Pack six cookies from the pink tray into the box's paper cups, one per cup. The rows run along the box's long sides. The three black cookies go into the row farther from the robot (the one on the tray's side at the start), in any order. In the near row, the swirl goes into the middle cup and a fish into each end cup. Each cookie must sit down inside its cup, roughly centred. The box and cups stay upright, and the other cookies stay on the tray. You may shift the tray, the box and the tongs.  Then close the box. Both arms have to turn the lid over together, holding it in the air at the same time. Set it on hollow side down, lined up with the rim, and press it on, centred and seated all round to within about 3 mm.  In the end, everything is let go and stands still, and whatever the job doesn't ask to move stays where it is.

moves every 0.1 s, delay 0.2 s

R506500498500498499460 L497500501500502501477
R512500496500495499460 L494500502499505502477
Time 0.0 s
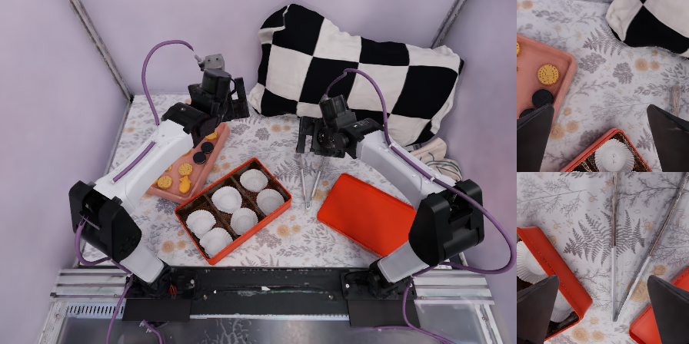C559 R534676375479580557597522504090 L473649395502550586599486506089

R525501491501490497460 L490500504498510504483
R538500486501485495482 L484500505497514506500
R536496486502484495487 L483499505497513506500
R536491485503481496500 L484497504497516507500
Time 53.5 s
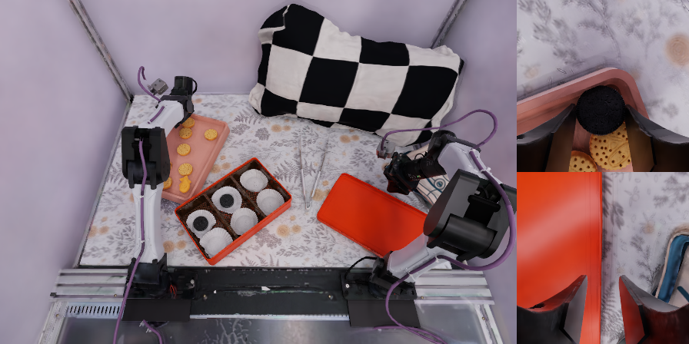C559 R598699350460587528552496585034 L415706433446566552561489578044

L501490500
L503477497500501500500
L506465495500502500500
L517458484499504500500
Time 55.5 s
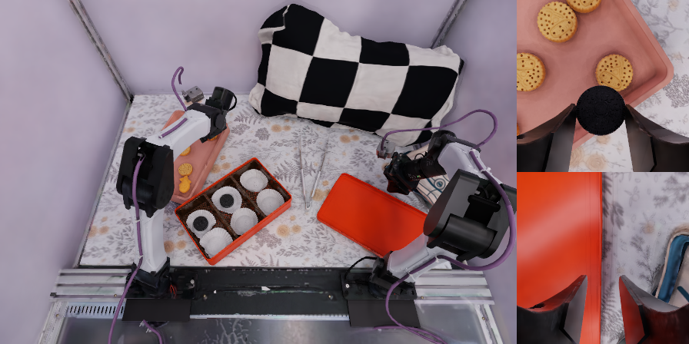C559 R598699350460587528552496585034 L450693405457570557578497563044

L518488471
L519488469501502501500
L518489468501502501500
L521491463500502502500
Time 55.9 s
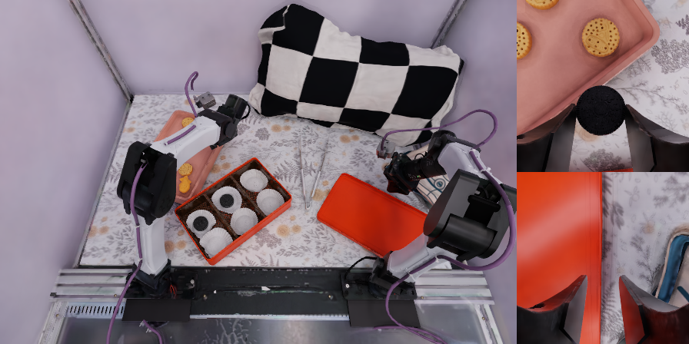C559 R598699350460587528552496585034 L461692397460570560582497558044

L515491469
L517491469500502501500
L515492468500502501500
L518492464500503502500
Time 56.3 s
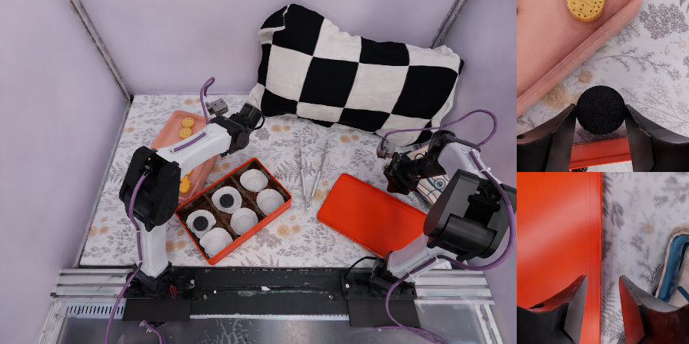C559 R598699350460587528552496585034 L469692390463570561584498554044

L512491471
L515492470500502501500
L514494469500501501500
L514494469500501502500
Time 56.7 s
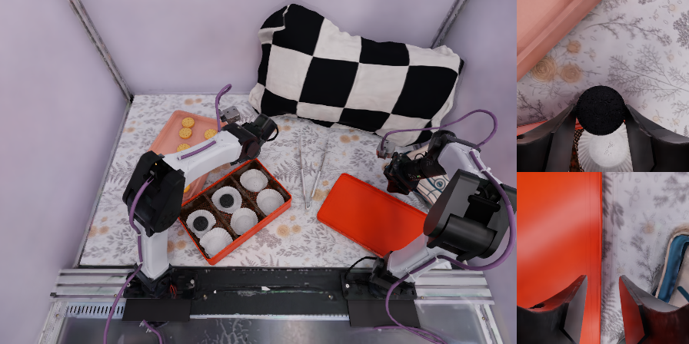C559 R598699350460587528552496585034 L479692381466571562587499549044

L517499467500502502500
L519503468500503502500
L512512476500502502500
L504520482500502502500
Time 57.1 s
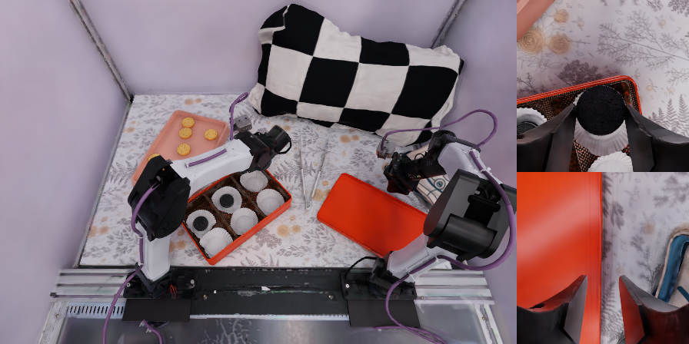C559 R598699350460587528552496585034 L486693374468572562589500546044

L494528490499500503500
L492529495
L494522500
L495518501
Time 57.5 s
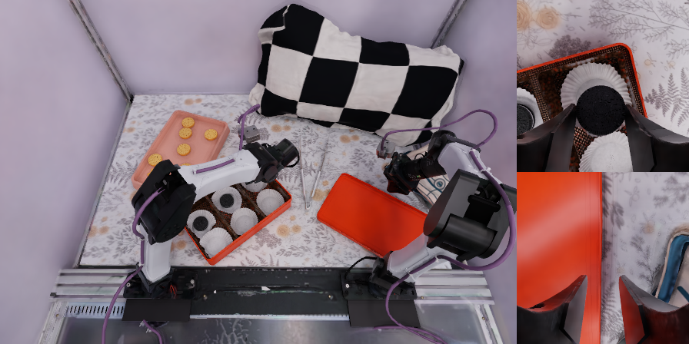C559 R598699350460587528552496585034 L490698368469572562591502542044

L495516501
L494516500
L494514500
L493514499
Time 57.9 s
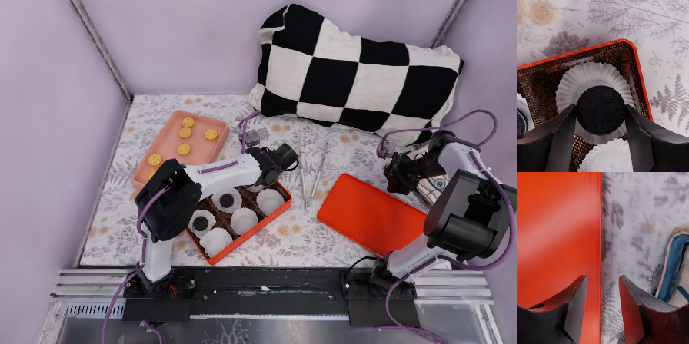C559 R598699350460587528552496585034 L490702368470572562591501542044

L493513499
L493513499
L493513498
L493512498
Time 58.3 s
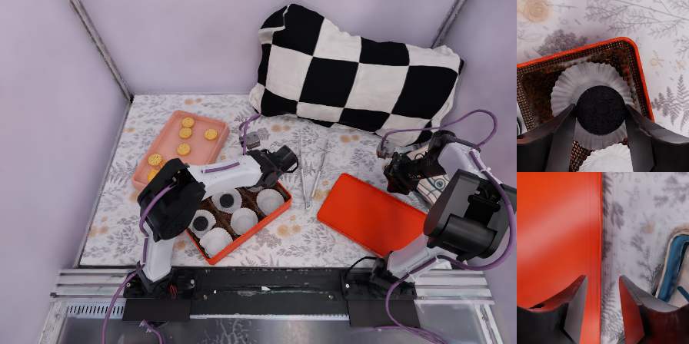C559 R598699350460587528552496585034 L490705368470572562591501542044

L492509498
L492507498
L492506498
L492505498
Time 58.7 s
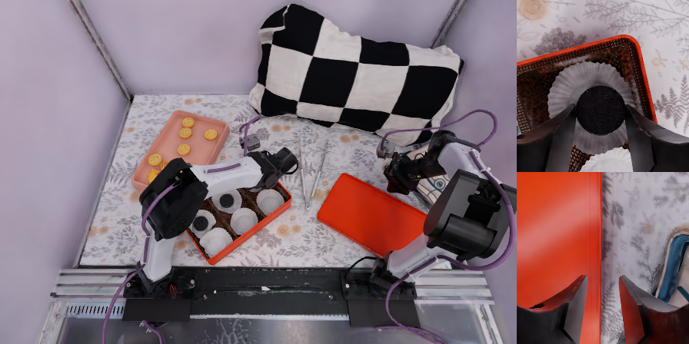C559 R598699350460587528552496585034 L491706369470572563590500543044

L492506497
L493504498
L495501500
L498499501
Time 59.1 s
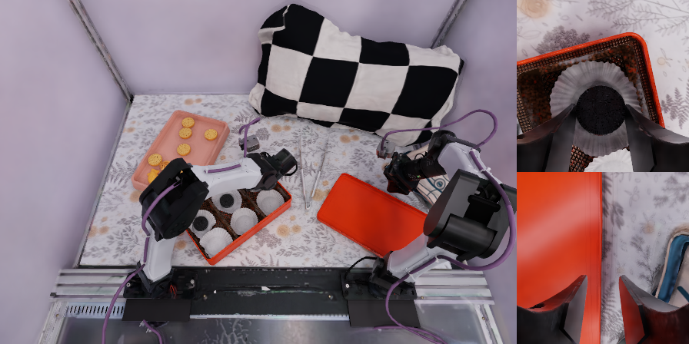C559 R598699350460587528552496585034 L489708368469572562590502543044

L499499501
hold
hold
hold
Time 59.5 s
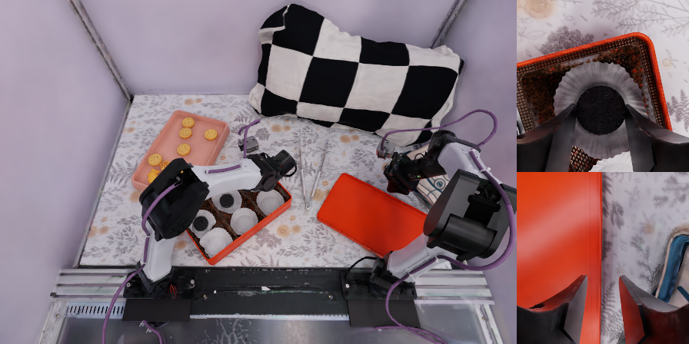C559 R598699350460587528552496585034 L489708368468571562590502543044

L500499500500500500514
L500499500500501500508
L500499500500501500506
hold
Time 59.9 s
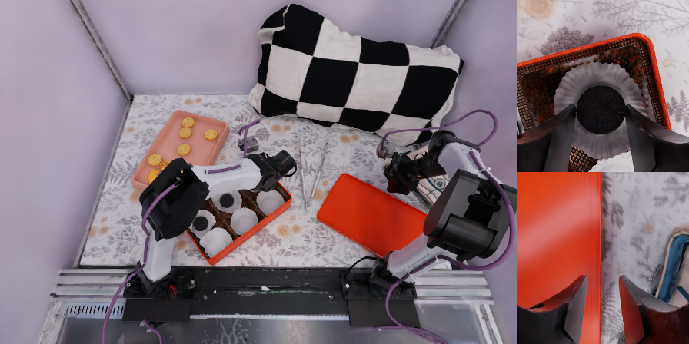C559 R598699350460587528552496585034 L489708368468571563590502543055

hold
L500498500
L500498500
hold
L500498499
L500498499
L500498500
L501497500
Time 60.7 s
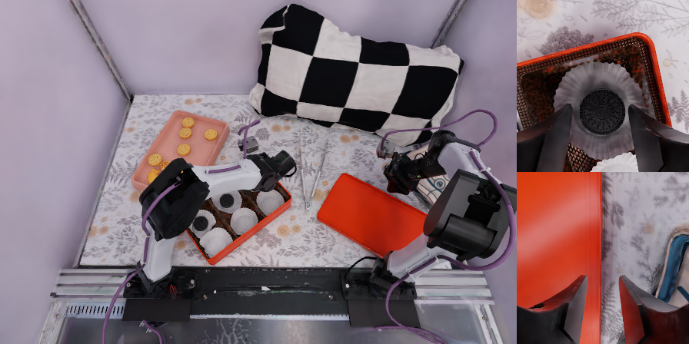C559 R598699350460587528552496585034 L488709368468571563590502543053

L501497500
L502497500
L501497501
L501498501
L501498500
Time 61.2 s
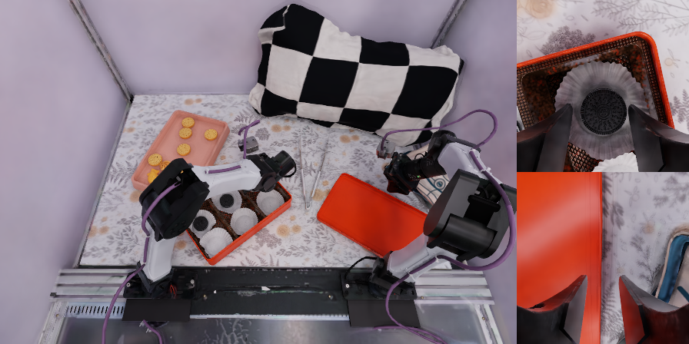C559 R598699350460587528552496585034 L488708368468571563590503543053

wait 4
L500497500
L500493500
L499481500
L497469500498500500500
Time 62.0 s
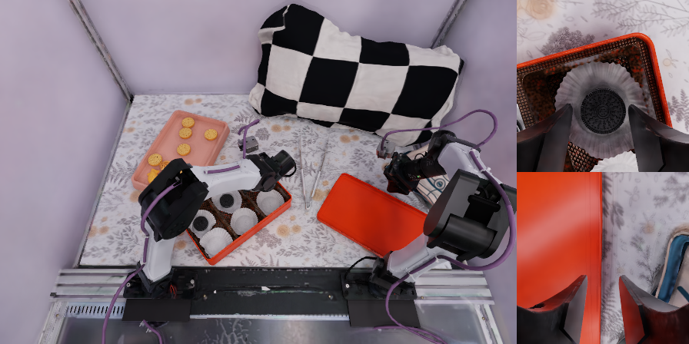C559 R598699350460587528552496585034 L488708368469571563590502543053

L486458501496502499513
L475452500493503498513
L460464499491503499510
L452478499490504500500
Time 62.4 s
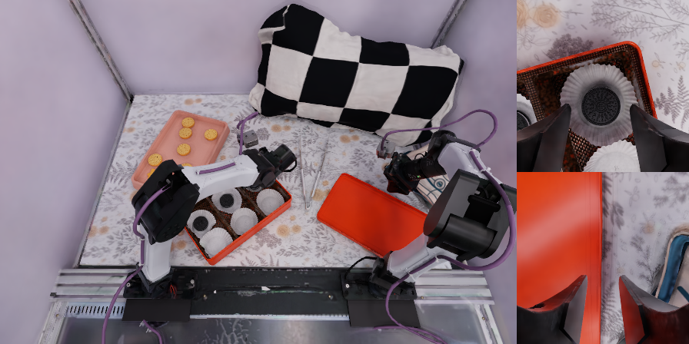C559 R598699350460587528552496585034 L487697369472572564591499541065

L452493496489505501500
L466507492489506503500
L469510494489506502500
L468510496490506500500
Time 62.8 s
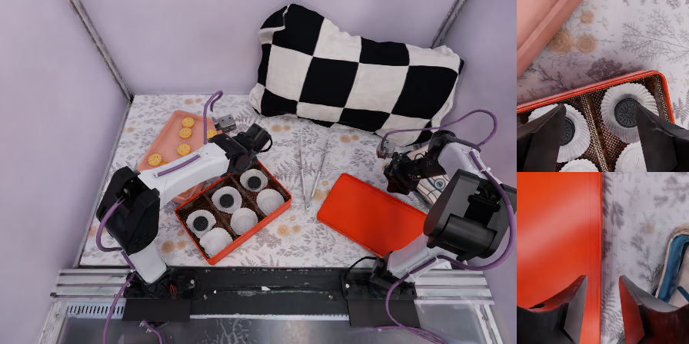C559 R598699350460587528552496585034 L473688370472575561591499542065

L459510496490506499500
L467506499493504498500
L471504501494506497500
L473506502494507497500
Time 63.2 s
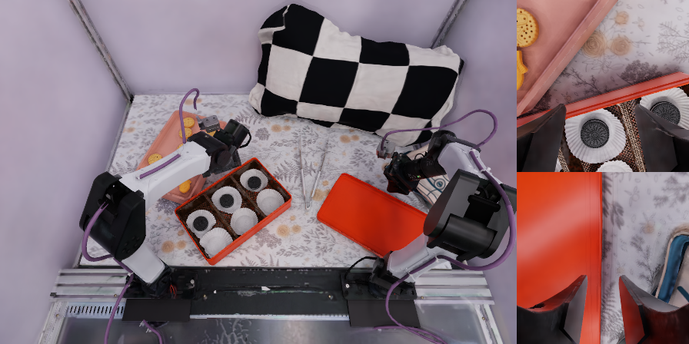C559 R598699350460587528552496585034 L458688369472579554591504541065

L465510501492507497500
L471508502494505498500
L472507502494507497500
L473507502494508497500
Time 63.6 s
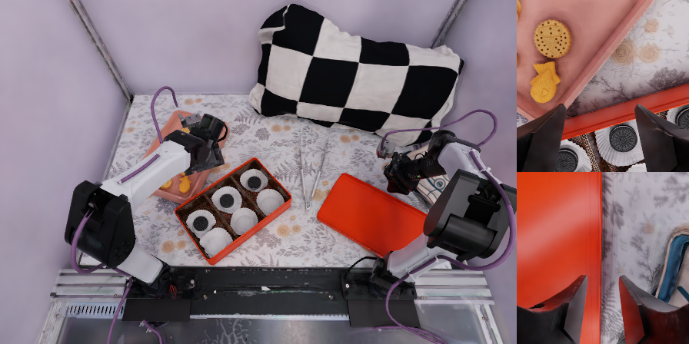C559 R598699350460587528552496585034 L449688369474582551592505539065

L465508501493508496500
L471507502495506497500
L473507502495507496500
L473507502495508496500
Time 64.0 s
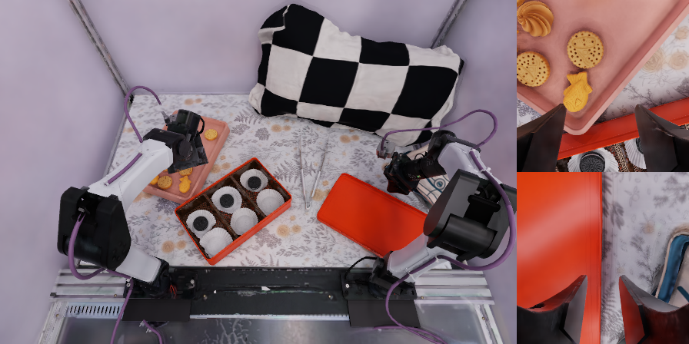C559 R598699350460587528552496585034 L435689370476585547593506537065

L466507503494508496500
L472507503495506496500
L473508503495507496500
L474509504494508496500
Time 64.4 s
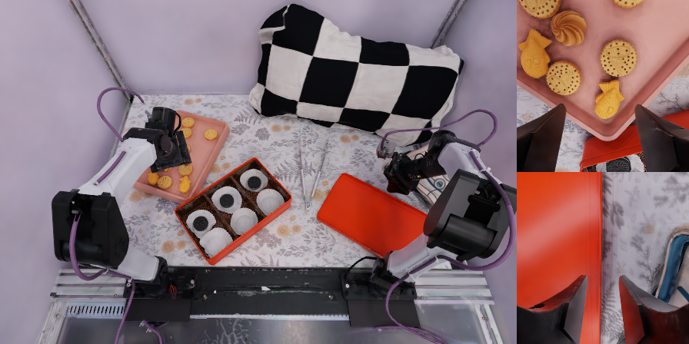C559 R598699350460587528552496585034 L425689369478587544594506535065

L470509505494508495500
L474509506494506496500
L481512506495507496500
L488513505495507496500
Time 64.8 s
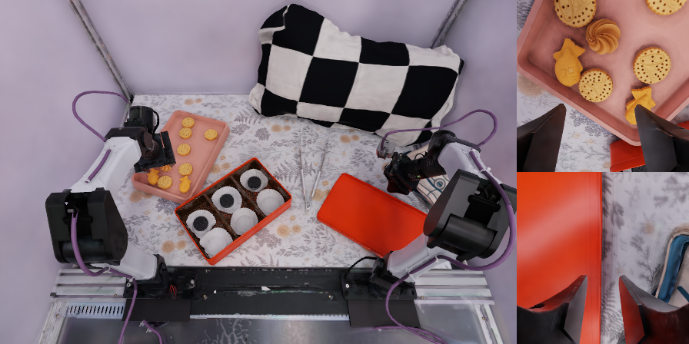C559 R598699350460587528552496585034 L412690369479589541594507533065

L489514505495507495500
L488513506496505495500
L491511507497504495500
L494510506497504496500
